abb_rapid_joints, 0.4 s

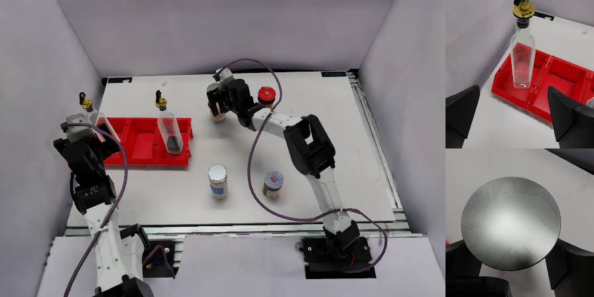R joints 33 133 99 14 -3 -1, 542 64 111, 76 56 -35, 59 -80 0, 65. L joints 24 39 37 -8 0 0, 270 425 260, 90 40 -18, 41 -91 0, 85. Camera -199 17 952, 53 3 -85, -1 -100 -4
T_ROB_R: MoveAbsJ [33.2,132.6,99.4,13.9,-2.6,-0.6], vmax, fine, tool0;
T_ROB_R: g_MoveTo 65.2;
T_ROB_L: MoveAbsJ [23.9,38.7,36.9,-8.4,-0.2,0.1], vmax, fine, tool0;
T_ROB_L: g_MoveTo 85.4;

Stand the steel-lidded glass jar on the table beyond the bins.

T_ROB_R: MoveAbsJ [33.7,132.4,97.9,14.1,-0.6,0.4], vmax, fine, tool0;
T_ROB_R: g_MoveTo 23.7;
T_ROB_L: g_MoveTo 85.9;
